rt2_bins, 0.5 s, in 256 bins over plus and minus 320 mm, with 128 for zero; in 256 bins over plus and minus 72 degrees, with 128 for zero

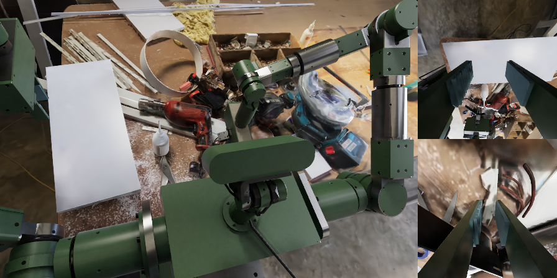R 344 -117 12, 1 0 -100, 100 -6 1, 18. L 387 354 267, 1 0 -100, 100 6 1, 47. Base. Head 0 48. Camera -2 148 735, 46 -24 -85, -24 -96 14

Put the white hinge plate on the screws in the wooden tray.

0 127 128 155 128 129 128 255 128 128 128 128 128 128 117 128 128 128 128 128
